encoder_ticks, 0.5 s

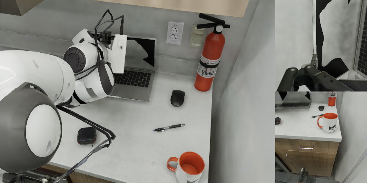R joints 45 26 -36 -112 -11 196 -63, 782 185 237, 88 9 -47, -47 -4 -88, 82. Camera 68 -158 764, 68 21 -70, 30 -95 0
2557,2345,1634,768,1922,4275,1334,82

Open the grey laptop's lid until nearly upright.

done
